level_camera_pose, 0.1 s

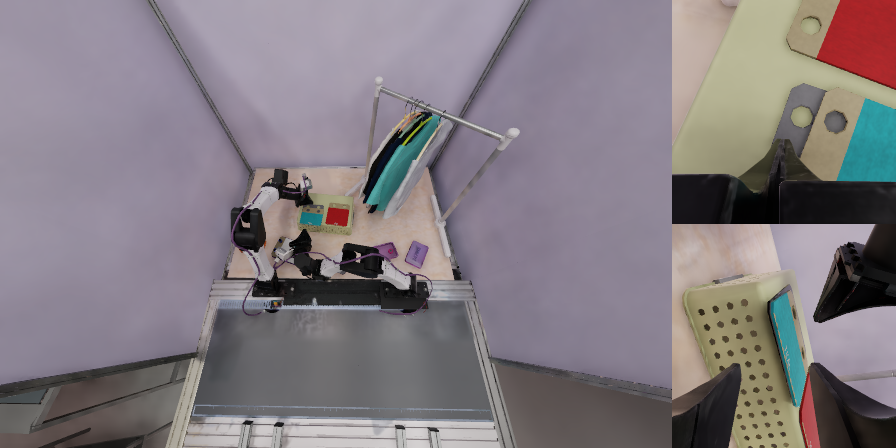R -187 863 405, -39 7 92, 26 -95 18, 50. L -152 836 581, 84 52 19, 23 -2 -97, 0. Camera 962, -3 88 47, 100 3 0
R453716351461507592526405518050 L462709395584552519523498403000

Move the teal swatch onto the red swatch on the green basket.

R457714354485501599548413508050 L463709395585550519522499402000
